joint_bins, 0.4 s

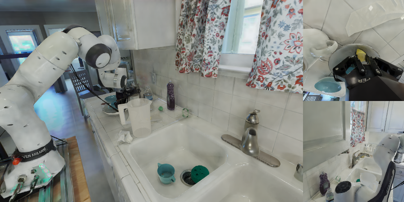R joints -8 51 46 -107 -38 138 -67, 489 381 25, -11 14 -98, -83 -55 2, 30. Camera 171 -684 532, 46 80 -39, 85 -52 -8

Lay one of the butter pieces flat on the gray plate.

128 128 128 128 126 127 130 87
